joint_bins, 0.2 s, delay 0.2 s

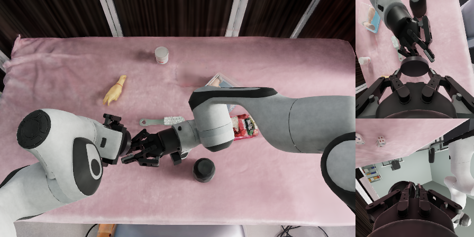R joints -30 58 45 -118 61 111 -3, 418 121 136, -34 94 11, -90 -35 24, 20. L joints 3 -4 -17 -154 -32 164 79, 457 151 148, 23 -19 -96, -92 28 -27, 79. Camera 224 -40 862, 39 1 -92, -3 -100 -2

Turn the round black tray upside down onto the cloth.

128 128 128 128 128 128 127 60 127 128 129 128 127 128 129 118
